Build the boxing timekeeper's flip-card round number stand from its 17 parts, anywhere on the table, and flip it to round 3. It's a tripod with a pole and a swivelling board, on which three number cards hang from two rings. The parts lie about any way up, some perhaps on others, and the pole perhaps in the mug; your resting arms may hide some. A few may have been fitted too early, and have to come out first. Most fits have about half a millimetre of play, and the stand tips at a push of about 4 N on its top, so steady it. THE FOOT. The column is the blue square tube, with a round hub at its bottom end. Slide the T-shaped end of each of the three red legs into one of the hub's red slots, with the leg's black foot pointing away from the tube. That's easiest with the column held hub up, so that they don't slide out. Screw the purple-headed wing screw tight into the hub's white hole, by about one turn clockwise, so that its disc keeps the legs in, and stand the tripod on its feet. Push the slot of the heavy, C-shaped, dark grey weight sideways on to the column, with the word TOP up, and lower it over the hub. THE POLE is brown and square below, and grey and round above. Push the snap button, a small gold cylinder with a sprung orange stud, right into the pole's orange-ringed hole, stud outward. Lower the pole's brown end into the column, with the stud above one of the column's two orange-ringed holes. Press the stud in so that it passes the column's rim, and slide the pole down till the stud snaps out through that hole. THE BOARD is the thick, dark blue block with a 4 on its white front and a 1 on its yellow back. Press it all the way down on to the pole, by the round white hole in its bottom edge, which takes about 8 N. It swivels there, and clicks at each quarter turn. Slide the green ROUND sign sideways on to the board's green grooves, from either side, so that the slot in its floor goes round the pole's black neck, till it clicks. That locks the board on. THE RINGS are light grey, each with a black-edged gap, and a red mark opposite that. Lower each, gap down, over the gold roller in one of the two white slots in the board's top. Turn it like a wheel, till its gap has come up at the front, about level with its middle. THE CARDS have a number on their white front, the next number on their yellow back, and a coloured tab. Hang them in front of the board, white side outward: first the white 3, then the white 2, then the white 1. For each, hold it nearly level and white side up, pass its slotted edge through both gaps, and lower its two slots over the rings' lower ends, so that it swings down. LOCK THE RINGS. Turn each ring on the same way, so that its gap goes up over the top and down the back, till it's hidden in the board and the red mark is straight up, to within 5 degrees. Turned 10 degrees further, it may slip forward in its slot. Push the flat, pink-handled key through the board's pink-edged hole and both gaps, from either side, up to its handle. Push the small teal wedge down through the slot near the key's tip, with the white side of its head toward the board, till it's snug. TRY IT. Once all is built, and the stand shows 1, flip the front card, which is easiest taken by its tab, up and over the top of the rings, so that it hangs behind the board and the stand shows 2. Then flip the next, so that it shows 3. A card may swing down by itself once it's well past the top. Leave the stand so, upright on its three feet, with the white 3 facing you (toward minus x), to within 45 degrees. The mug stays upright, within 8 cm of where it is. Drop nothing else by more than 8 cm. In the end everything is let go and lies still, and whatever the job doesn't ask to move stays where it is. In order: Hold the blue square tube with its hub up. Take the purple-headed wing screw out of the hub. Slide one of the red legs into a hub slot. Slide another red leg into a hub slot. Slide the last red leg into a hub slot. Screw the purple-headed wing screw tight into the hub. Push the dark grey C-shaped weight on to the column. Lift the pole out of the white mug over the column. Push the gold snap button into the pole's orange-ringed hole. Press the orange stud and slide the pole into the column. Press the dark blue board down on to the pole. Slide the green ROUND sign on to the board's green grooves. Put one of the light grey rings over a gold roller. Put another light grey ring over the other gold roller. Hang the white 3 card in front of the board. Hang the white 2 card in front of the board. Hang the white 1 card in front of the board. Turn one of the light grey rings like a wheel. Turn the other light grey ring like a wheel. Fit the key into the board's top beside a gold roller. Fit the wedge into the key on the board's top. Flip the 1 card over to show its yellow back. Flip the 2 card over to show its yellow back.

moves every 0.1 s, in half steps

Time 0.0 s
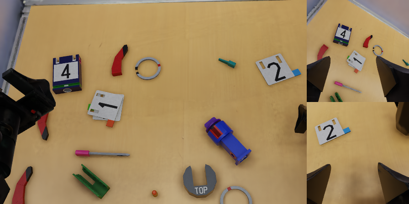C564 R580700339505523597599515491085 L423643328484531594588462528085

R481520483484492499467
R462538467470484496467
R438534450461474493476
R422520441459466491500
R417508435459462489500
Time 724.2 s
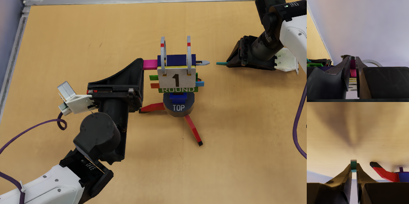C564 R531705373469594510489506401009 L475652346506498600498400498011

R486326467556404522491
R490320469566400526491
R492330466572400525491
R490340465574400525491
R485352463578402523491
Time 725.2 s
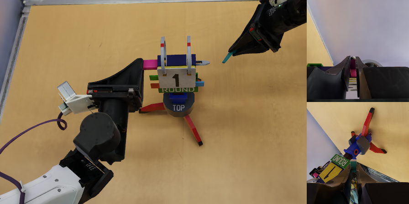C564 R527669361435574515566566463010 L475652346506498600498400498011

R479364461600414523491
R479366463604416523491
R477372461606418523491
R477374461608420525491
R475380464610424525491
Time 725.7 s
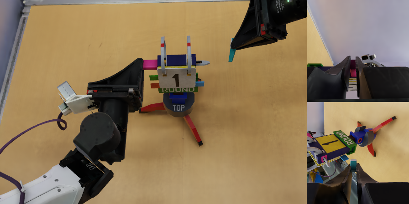C564 R526655356421559516561574528010 L475652346506498600498400498011

R471384464612424524491
R466390466614426526491
R462390469618428528491
R458396471620432528491
R456396473624434530491
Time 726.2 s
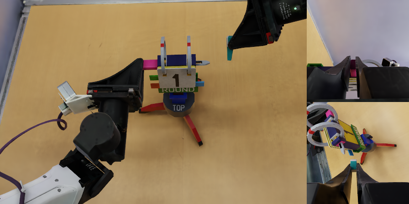C564 R521644350411544511534549580010 L475652346506498600498400498011

R448400475624440530491
R440408478620444530491
R437436480594458528491
R435456486570468523491
R447474488543478519491
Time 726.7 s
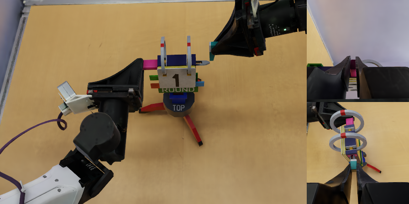C564 R512641345405532506509510599010 L475652346506498600498400498011

R457482491527484514491
R473480492517490511491
R483480493513492509491
R490480495509494507491
R494480494507494508491
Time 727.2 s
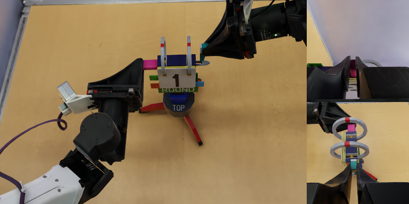C564 R508641345404529504505503600010 L475652346506498600498400498011

R494480494506494506491
R494480494506494506491
R494480494506494506491
R494480494506494506491
R496482494504496506491
R498482498506498504491
R500484500504498504491
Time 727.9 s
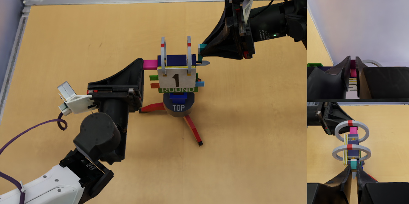C564 R507640344404527503503502600010 L475652346506498600498400498011

R502488500
R502488500
R502490502
R502490502
R502492502
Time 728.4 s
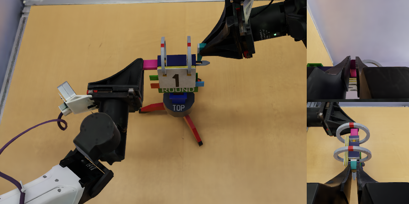C564 R507639344403526502502501600010 L475652346506498600498400498011

R502496502
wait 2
R500504498504500500491
R500508494
R500510494
R500516494
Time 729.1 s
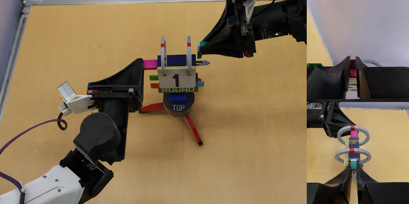C564 R507637343403525503502498600010 L475652346506498600498400498011

R500522498
R500526500
R500526498494500496491
R500526498494500496491
R500524498496500496491
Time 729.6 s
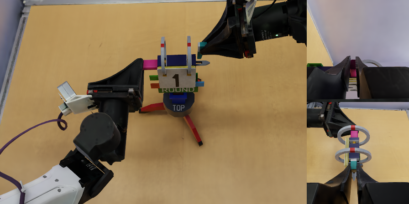C564 R507638343403525503502498600010 L475652346506498600498400498011

R500520500
R500512500
R498506500
R500506500
R500506500
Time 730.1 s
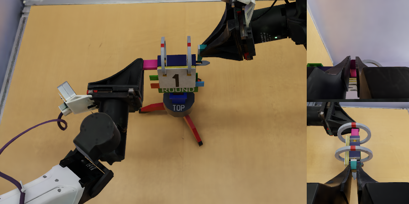C564 R507639343403525502502498600010 L475652346506498600498400498011

R500506500
R500504502
R500504502
R500504502
hold
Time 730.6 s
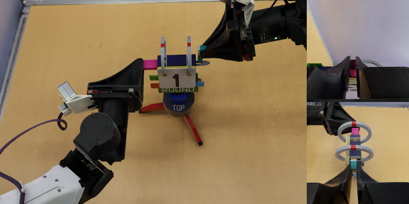C564 R507640343404526502502499600010 L475652346506498600498400498011

hold
R498506502
R498510502
R498514502
R498516504
R498510504
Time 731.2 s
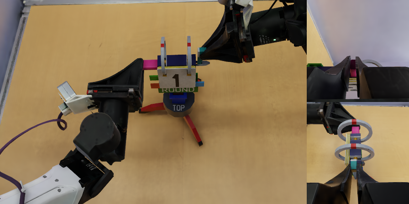C564 R507641343404526502502499600010 L475652346506498600499400498011

R498508504
R500508502
R500508502
R500504502
hold
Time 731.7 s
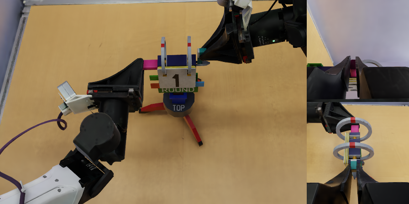C564 R507642343404527502502499600010 L475652346506498600499400498011

hold
hold
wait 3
R496502502
R496508504
R496512504
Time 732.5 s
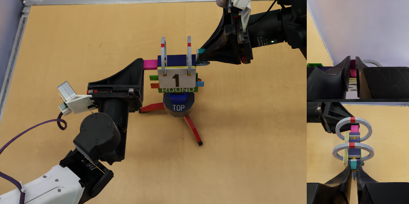C564 R506643343404526502502499600010 L475652346506498600499400498011

R496516502
R498518502
R498518500
R498508500
R500508500500502500491
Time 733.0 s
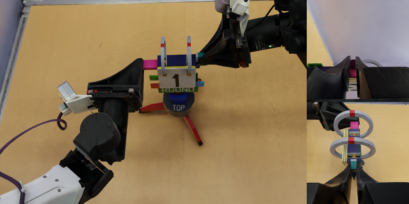C564 R506646343403526502502499600010 L475652346506498600499400498011

R500512500496502498491
R502516500496502496491
R502520500494502494491
R502520500494502494491
R502520500494502494491
R502520500494502494491
R502520500494502494491
R502520500494502494491
R502520500494502494491
R502520500494502494491
R502520500494502494491
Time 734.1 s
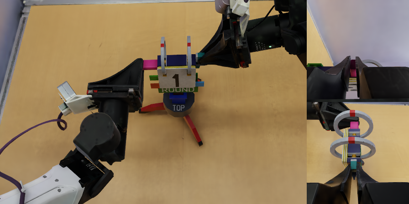C564 R506646343403526503502498600010 L475652346506498600498400498011

R502518500492502497491
R502518498492502497491
R502516498492502497491
R502516498492502497491
R500516500494502496491
R500514500494502496491
R500514500494502496491
R500514500494502498491
R500512500494502498491
R500512500494502498491
R500512500494502498491
R500512500
R500512500
R500512500
R500512500
R504526502492504495491
R506536502487506491491
R506542502485506491491
R506540502485506491491
R506540502485506491491
R502522502494502494491
R500502500500500500491
hold
hold
R500504500
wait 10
R500504500500500500518 L500502500500500500514
R500504500500500500518 L500500500500500500514
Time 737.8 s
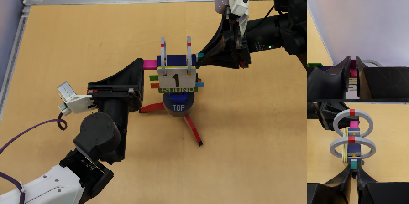C564 R506649343404528503504502600018 L476653346507499600499400499017

R500504500500500500516 L500502500500500500513
R496470504511496507500 L490492503504494498500
R496440506521494513500 L486490505504492498500
R496436504523494512500 L486490505504492498500
R496438504521494513500 L486490505504492498500
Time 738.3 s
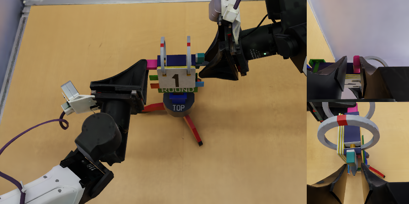C564 R506655343405532503505507600026 L477653346510500600499400500024

R496442502519494513500 L486490505504492498500
R498456498515496509500 L488490505504492498500
R500470494508496505500 L488490503504494498500
R500486496 L490490503504494498500
L492488503
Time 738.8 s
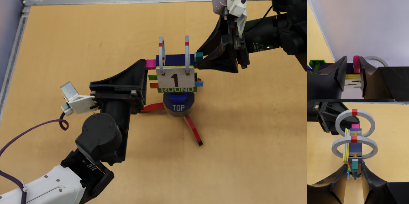C564 R505646343404527502502499600026 L476654346508500600499400500024

R502512500 L494488502
R502514500 L494488502
R502514500 L496488502
R502514500 L498490500
R502514500 L498490500
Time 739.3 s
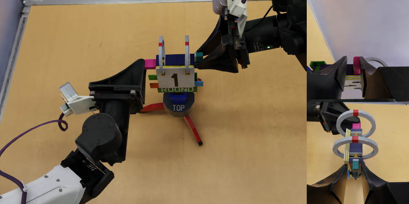C564 R505646342404527502502499600026 L475654346506500600500400500024

R502512502 L500490500
R502512502 L502490500
R500510504 L502492500
R500510504 L502492500
R500510504 L502494500
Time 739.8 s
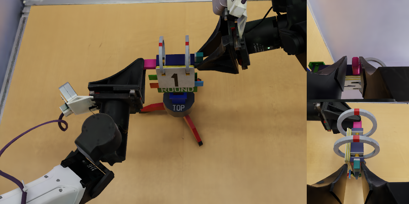C564 R506647342404527502501500600026 L475653346506499600499400499024

R500508504 L502494500
R500508504 L500496500
R500508504
R500508504
R500508504
R500506504
R500504502
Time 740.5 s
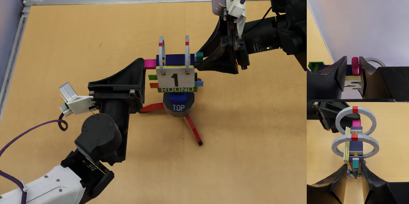C564 R506648342404528502502500600026 L475653346506499600499400499024

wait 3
R524498492 L486502495498506504500
R547496483498496500500 L473508488497510508500
R567484489508496501505 L458518473498522528507
R574468495518492505505 L445530462499528550507
R562458498557486512500 L455540453505538576505
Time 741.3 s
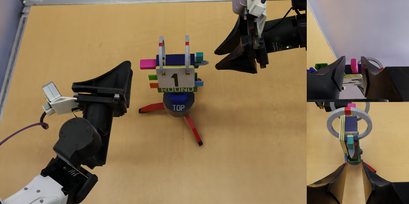C564 R516649345405530506505496600030 L467651343512497599508400496030

R550458497591480518500 L476544447512548593500
R525482482599478517500 L499548450517552603500
R502478474607478517500 L509552451521554607500
R484464475609478517500 L517552453529552604500
R478464477607480517500 L517550455535552602500
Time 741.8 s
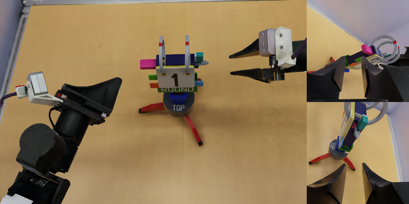C564 R523654342403521511500453588031 L463653336537495593555420474031

R474468478603480515500 L519546457541550599500
R472474476599480515500 L519540459547550595500
R470474476597482513500 L519534461554550591500
R472472474597484513500 L519530461560548588500
R474472472599484511500 L520528463566548584500
